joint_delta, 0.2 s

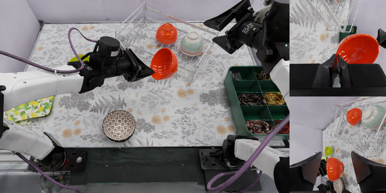R joints -5 62 56 -15 -28 50, 341 -228 301, 86 39 -32, -4 -58 -81, 74. L joints -41 84 48 9 12 -70, 276 -28 176, 52 -73 -45, 5 -50 87, 5. Camera -136 -8 706, 50 0 -87, 0 -100 0

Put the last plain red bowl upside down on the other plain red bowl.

R578447358718499739501 L615495366856700375495
